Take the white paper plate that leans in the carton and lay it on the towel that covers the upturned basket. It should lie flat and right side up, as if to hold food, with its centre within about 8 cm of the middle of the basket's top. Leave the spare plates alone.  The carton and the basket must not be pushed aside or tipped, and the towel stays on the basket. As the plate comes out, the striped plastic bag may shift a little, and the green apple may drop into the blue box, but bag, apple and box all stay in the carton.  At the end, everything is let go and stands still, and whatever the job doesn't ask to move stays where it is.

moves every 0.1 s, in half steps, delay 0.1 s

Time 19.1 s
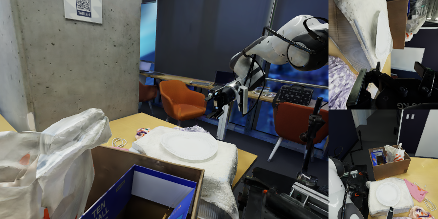C517 R548562455426534442475406477089e611487390

hold
hold
hold
hold
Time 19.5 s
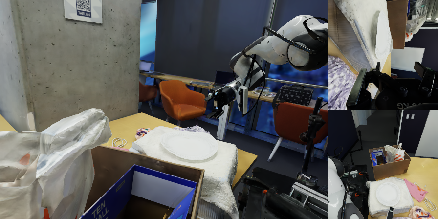C517 R548562455426534442475406477089e611487390

hold
hold
hold
hold
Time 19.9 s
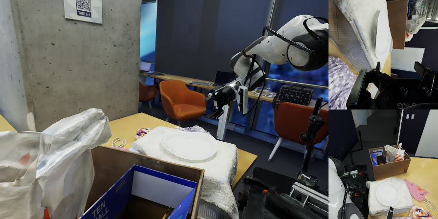C517 R548562455426534442475406477089e611487390

done
